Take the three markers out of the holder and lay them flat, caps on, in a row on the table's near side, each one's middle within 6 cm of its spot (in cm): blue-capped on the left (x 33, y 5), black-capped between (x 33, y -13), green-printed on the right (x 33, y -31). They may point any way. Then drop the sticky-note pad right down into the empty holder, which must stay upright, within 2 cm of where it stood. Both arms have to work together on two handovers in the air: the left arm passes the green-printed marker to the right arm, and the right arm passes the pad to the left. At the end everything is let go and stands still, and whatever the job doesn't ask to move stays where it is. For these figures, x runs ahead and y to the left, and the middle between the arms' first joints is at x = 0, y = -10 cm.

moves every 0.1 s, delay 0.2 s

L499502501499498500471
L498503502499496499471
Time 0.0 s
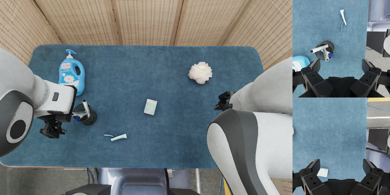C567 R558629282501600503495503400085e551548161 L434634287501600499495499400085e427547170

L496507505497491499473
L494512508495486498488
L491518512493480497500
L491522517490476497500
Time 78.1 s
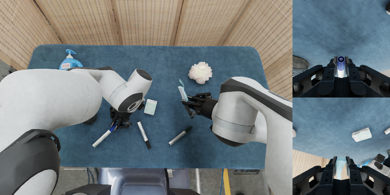C567 R542663316448567553429500430018e555539206 L462698295458582461570502429015e443558255

L503511503
L502507501
L501502500
L500498500
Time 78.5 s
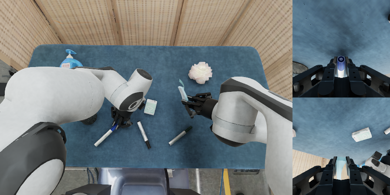C567 R542663316448567553429500430018e555539206 L463702296458581459571500429015e443559257

L500497500
L500497500
L500497500500501499529
L500497500500501499529
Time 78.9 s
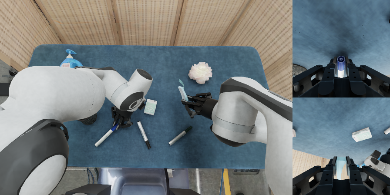C567 R542663316448567553429500430018e555539206 L463702296458581459571500429015e443560258

L500497500500501499529
L500497500500501499519
L500497499500501500505
L500497499
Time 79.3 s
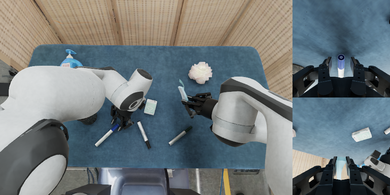C567 R542663316448567553429500430018e555539206 L463702296458581459571500429044e444560258

L500497499
L499497499
L499497499
L498497499
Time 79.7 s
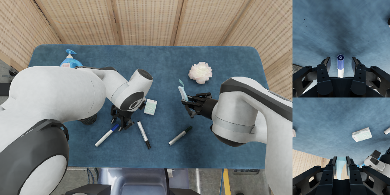C567 R542663316448567553429500430018e555539206 L463702296458581459570500429044e444560258

L498497499
L498497499
L499492500
L500487500
L504476503500499498500
L508465504501499497500
L519456507501497492500
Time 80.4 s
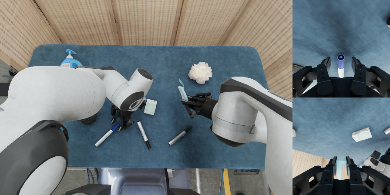C567 R542663316448567553429500430018e555539206 L463701297458581460570500428044e443559256

L530451509502495487500
L540452511503493481500
L545455513503492477500
L547459515504491474500
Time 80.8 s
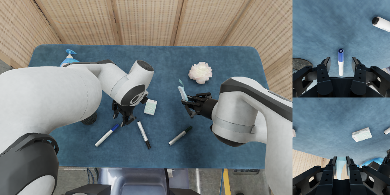C567 R542663316448567553429500430018e555539206 L470689301467586462571496429044e442554250

L549463517504490473500
L549466518504490472500
L550466518504490472500
L551466519504490472500
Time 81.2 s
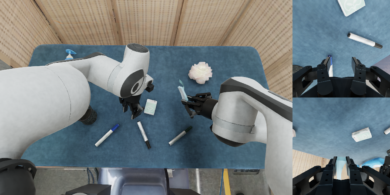C567 R542663316448567553429500430018e555539206 L486676307496594465573478435044e439549243

L551465520503490473500
L551464520503490473500
L551464521503491472500
L551464521503491472500
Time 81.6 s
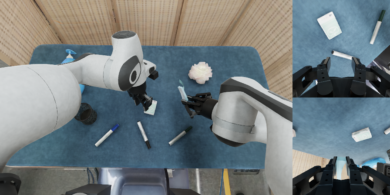C567 R542663316448567553429500430018e555539206 L499667312521593469570463439044e438548240

L550464521502491472500
L548464521502491473500
L548464521501491473500
L542469519501492477500
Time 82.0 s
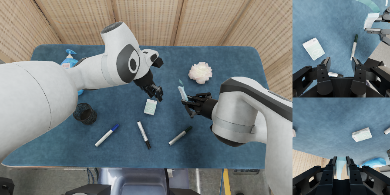C567 R542663316448567553429500430018e555539206 L514656318548584474562447443044e437547240

L537474518500493479500
L526484513499494486500
L516492510499496491500
L510498508498497494500
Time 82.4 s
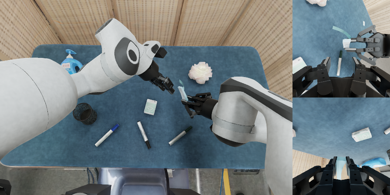C567 R542663316448567553429500430018e555539206 L524647322564574478554437445044e437547240

L508500507498497495500
L508501507498497495500
L508501506498498495500
L507502506499498496500
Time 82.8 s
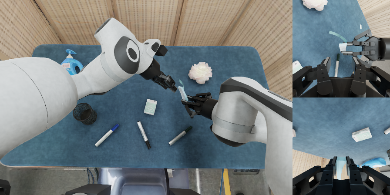C567 R542663316448567553429500430018e555539206 L525647322566572479553435445044e437547240

L505502505
L503501503
hold
hold
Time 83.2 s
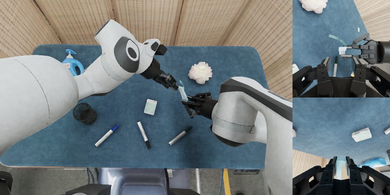C567 R542663316448567553429500430018e555539206 L526647324569570479552433447044e437548242

L500498499
L499499498
L499499498
L498500498
L498500498
L498500498
L498500498
L498500498
L498500498
L498500498
L498500498
L498500498
L499499498
L499499499
hold
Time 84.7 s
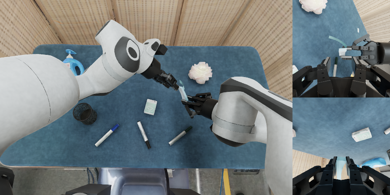C567 R542663316448567553429500430018e555539206 L527647324569569479552433447044e437549242

hold
hold
hold
hold
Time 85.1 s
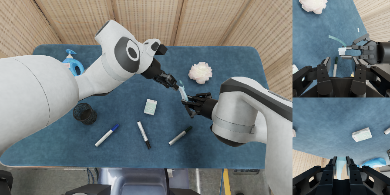C567 R542663316448567553429500430018e555539206 L526647324569570479552433447044e437548242

hold
L501502500
L502503500
L506506499
L509508498
L515512496
L518515496
L521518496
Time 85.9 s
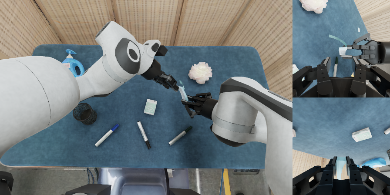C567 R542663316448567553429500430018e555539206 L528649323568570480553434447044e437548242

L522519497
L519517500
L518516501
L516515502
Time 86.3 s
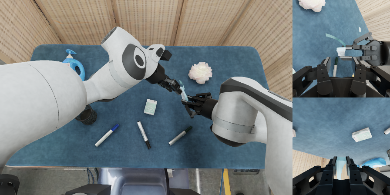C567 R542663316448567553429500430018e555539206 L531652320567571480553435446044e438549242

L516513503499500499500
L516512503
L517511502
L517511502
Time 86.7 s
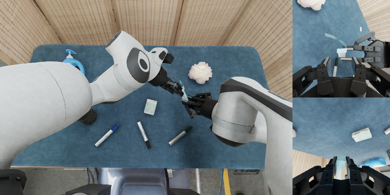C567 R542663316448567553429500430018e555539206 L533654320567571481554435446044e439550244

L516511502
L514509503
L512508504
L511506505
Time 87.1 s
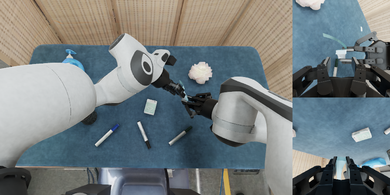C567 R542663316448567553429500430018e555539206 L535656319567572481554435446044e440550244

L510505505
L510504505
L510504505
L510504505
L508503505
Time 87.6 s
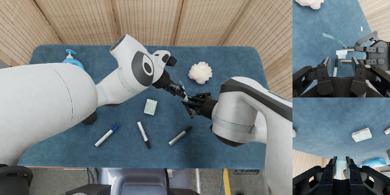C567 R542663316448567553429500430018e555539206 L536657319567571480554435446044e440551246

L505502504
L502500503
L499498501
L498497499
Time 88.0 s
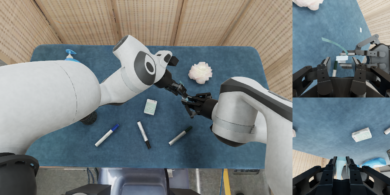C567 R542663316448567553429500430018e555539206 L538658320568570480553433447044e440552248

L497497498
L497498497
L497498497
L497498497
L497498498
L497499498
L497499498
L497499497
L497499497
L497499497
L498500497
